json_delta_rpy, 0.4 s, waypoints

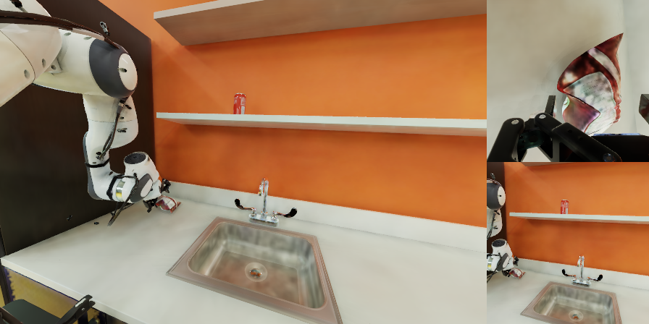R 661 282 66, 61 25 -75, 79 -12 60, 88. Camera 18 -328 420, 95 26 -16, 27 -96 5

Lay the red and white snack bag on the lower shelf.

{"arm": {"position": {"x": 21.3, "y": 8.4, "z": -24.3}, "rotation": {"roll": -0.7, "pitch": -0.7, "yaw": 1.3}, "grip": 0.84}}
